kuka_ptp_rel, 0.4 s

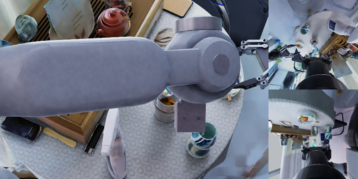R joints -45 29 -6 87 -132 -16 66, 391 -144 143, 8 97 -22, -100 9 0, 73. L joints -44 -59 78 -127 31 -3 69, 406 -7 210, 48 -16 -86, 31 95 0, 41. Camera 73 198 841, 44 -16 -88, -34 -94 1

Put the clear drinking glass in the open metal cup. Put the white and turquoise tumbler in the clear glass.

R: PTP_REL {A1 -0.01, A2 0.08, A3 0.00, A4 -0.01, A5 -0.06, A6 0.06, A7 0.04}
R: GRIP(73.6)
L: PTP_REL {A1 -1.64, A2 -1.46, A3 1.38, A4 0.11, A5 -1.01, A6 1.46, A7 -0.92}
L: GRIP(0.0)
